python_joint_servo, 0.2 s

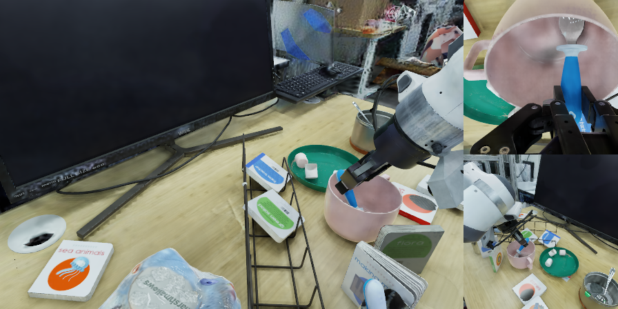R joints -21 8 16 -144 -98 177 100, 498 33 94, 46 -7 -88, 16 99 0, 23. Camera 351 502 432, 57 -62 -54, -72 -69 3
arm.servo_j([-0.371, 0.136, 0.284, -2.518, -1.714, 3.087, 1.753])
arm.gripper.move(0.023)

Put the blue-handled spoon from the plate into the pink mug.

arm.gripper.move(0.037)
